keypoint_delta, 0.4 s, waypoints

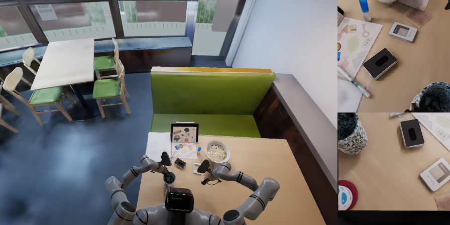R 288 1173 351, -13 98 12, 69 0 72, 33. L 24 1179 406, 41 90 13, 28 1 -96, 6. Camera 1288, 2 76 65, 100 -2 0

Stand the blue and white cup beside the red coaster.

R500500500497500497503500503 L458504442498501506501501494
